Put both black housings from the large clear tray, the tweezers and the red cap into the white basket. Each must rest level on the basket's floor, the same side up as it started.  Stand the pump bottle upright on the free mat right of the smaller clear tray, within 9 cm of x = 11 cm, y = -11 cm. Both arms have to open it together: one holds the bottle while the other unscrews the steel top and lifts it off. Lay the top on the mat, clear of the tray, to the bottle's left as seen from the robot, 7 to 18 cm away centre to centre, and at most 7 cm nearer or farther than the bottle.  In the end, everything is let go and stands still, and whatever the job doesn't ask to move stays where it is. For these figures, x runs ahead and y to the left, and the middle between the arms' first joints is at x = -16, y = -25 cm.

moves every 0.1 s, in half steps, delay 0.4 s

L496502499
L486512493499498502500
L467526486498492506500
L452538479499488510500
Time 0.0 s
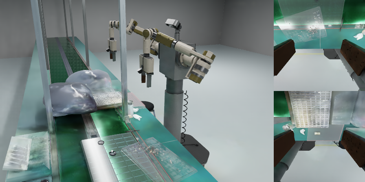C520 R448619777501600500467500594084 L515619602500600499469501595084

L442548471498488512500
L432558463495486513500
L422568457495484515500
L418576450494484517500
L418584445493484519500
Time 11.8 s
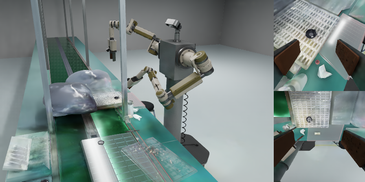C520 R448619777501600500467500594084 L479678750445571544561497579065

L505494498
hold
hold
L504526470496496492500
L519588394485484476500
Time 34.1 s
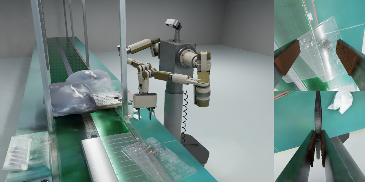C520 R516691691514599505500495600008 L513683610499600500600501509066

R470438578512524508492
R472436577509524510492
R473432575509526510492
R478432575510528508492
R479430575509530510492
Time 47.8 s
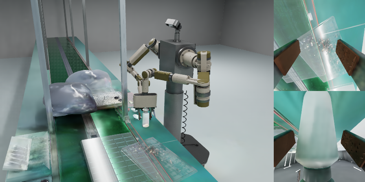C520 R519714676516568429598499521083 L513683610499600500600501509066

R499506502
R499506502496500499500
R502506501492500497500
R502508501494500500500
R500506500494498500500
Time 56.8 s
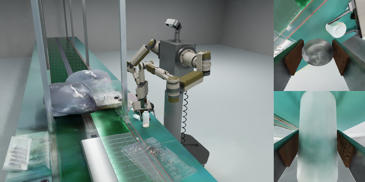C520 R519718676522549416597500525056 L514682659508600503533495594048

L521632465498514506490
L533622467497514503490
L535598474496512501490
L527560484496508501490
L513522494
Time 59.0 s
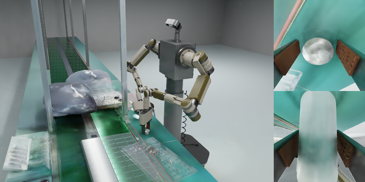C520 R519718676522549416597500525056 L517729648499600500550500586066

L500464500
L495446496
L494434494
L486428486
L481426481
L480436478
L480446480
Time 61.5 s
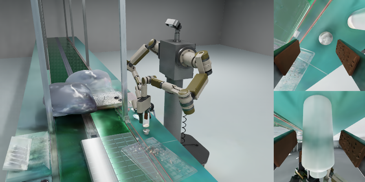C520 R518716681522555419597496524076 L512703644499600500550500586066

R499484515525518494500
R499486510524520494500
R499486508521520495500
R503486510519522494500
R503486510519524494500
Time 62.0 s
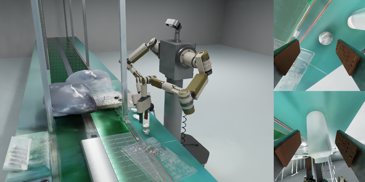C520 R517711689517574435598485509061 L512703644499600500550500586066

R505486510518524496500
R506486508517526495500
R508486507515528495500
R511486506514526496500
R513486507514526496500
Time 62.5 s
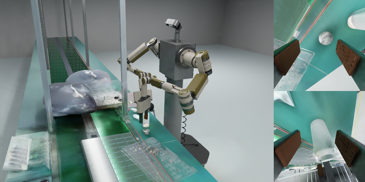C520 R517709692509586449596480482061 L512703644499600500550500586066

R515486505512528496500
R517486506512530496500
R518484504510530495500
R518486504508526496500
R518488504508522496500
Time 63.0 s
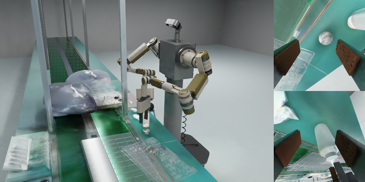C520 R518705695500592462587481454061 L512703644499600500550500586066

R511494500505510498500
R503496497
hold
hold
hold
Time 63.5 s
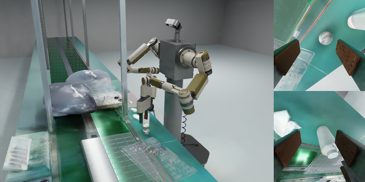C520 R523702697495595470572483433061 L512703644499600500550500586066

R470516523505512504500
R397552586516540514500
R333580664529568527500
R318578718534578535500
R351558721532570535500
R413530656522546523500
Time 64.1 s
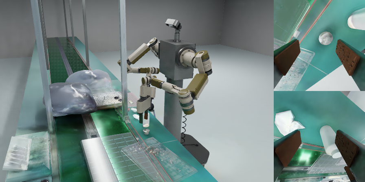C520 R516704702490596474566487426061 L512703644499600500550500586066

R469512563510518508500
R496502511
hold
hold
hold
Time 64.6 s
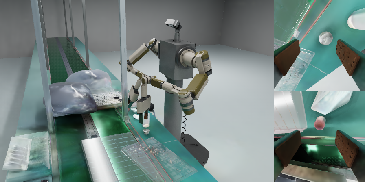C520 R480718747461591513516520403061 L512703644499600500550500586066

R503510499494496494479
R504520499489494490479
R502522505489496488493
R503524503489496488500
R501522504489494488500
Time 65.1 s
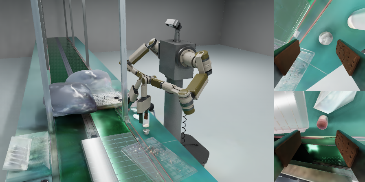C520 R481719747461592512516519403054 L512703644499600500550500586066

R504522506489494488500
R502520507491496490500
R502520505493496491500
R501514504498498495500
R501510504
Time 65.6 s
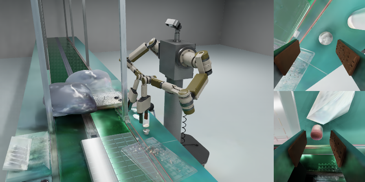C520 R482725747472596499522506403041 L512703644499600500550500586066

R500504500500500500469
R500500500500500500469
R500500500500500500489
R500500500500500500489
R500500500500500500489
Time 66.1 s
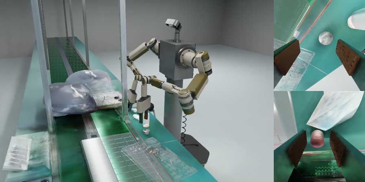C520 R483729747478597494525500403031 L512703644499600500550500586066

R505480498506502496490
R511460493513502492490
R523436483518500492490
R535418480520500490490
R529412478518496492490
R521408478515492493490
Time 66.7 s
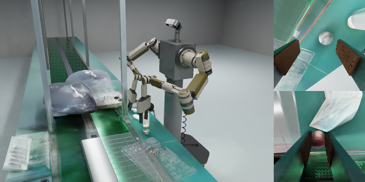C520 R484726748480598499524504403021 L512703644499600500550500586066

R483412481505492493490
R454418481494494494490
R441434487489498496490
R437448486484500498490
R461472497491502501490
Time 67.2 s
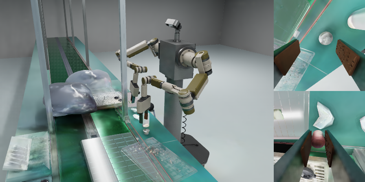C520 R491705744490598515528517406021 L512703644499600500550500586066

R489492502
hold
hold
hold
R461506490494502504490
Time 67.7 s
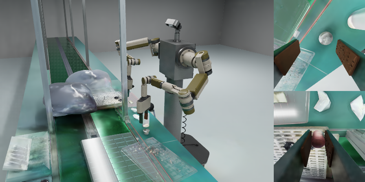C520 R479692741492599506530508405021 L512703644499600500550500586066

R370522477483506513490
R301530486479510524490
R332520508488508523490
R428508512497504509490
R488502504
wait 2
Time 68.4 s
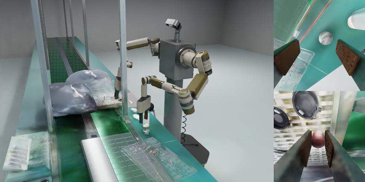C520 R451696738480598495526500403021 L512703644499600500550500586066

hold
R500512500
R501522503
R504522501
R504520501
R502516501
R502512501
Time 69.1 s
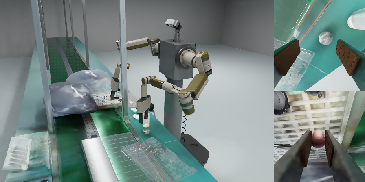C520 R446698739478597494525500403021 L512703644499600500550500586066

R502506501500500500519
R500502500500500500519
R500500500500500500506
hold
hold
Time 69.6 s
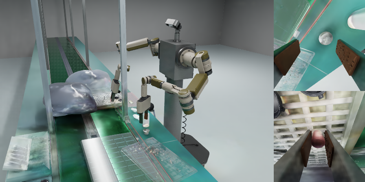C520 R447702739478597494525500403027 L512703644499600500550500586066

hold
R500482500
R500464500
R496444499
R494428500
R482418502
R475416506
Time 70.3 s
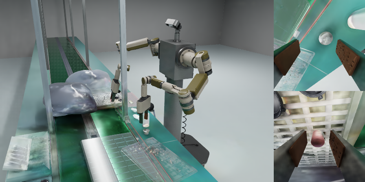C520 R447700739478597494525500403039 L512703644499600500550500586066

R474428508
R473442510
R485468507
R495490502
hold
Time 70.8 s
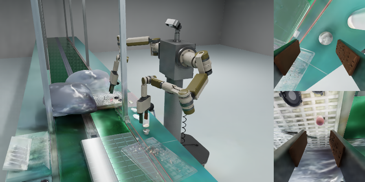C520 R444681740478597494525500403039 L512703644499600500550500586066

hold
hold
hold
hold
hold
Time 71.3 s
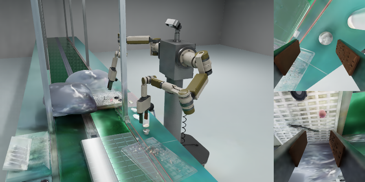C520 R441675741477597494525500403039 L512703644499600500550500586066

hold
hold
hold
hold
hold
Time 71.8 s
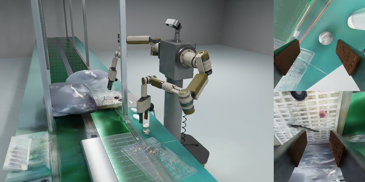C520 R441675741477597494525500403039 L512703644499600500550500586066

hold
hold
hold
hold
hold
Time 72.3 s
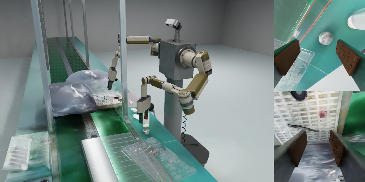C520 R441675741477597494525500403039 L512703644499600500550500586066

done
